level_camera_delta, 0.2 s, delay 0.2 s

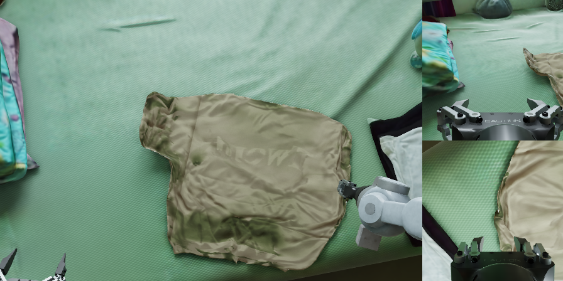R 357 1137 303, 8 91 41, -96 -3 27, 54. L -350 982 125, 6 56 83, 100 1 -8, 101. Camera 1188, 0 94 35, 100 0 0

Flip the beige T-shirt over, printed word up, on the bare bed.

R499508508500500500501
